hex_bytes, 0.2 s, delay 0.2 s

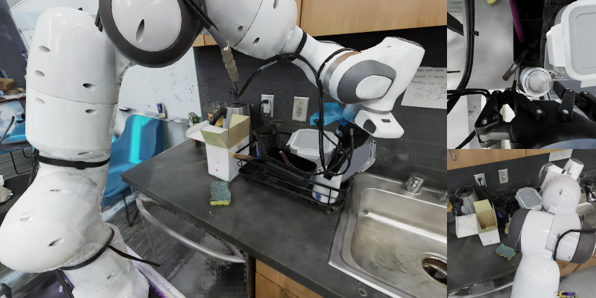R 290 355 508, -21 96 16, 60 -1 80, 82. Camera 504, -3 45 89, 100 7 0

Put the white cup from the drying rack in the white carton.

80080281F800800800136
